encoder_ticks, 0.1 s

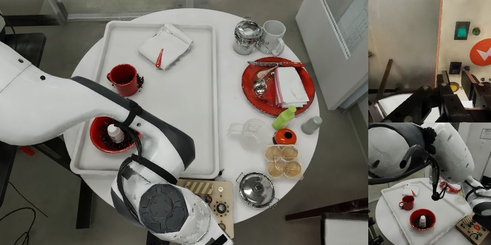R joints -30 77 -1 -58 13 149 -34, 708 -398 50, 28 -4 -96, 11 99 -1, 21. Camera 643 -440 741, 2 45 -89, 100 -7 -1
1706,2919,2040,1394,2200,3739,1658,21

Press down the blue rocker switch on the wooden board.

1706,2763,2038,1237,2203,3728,1656,62
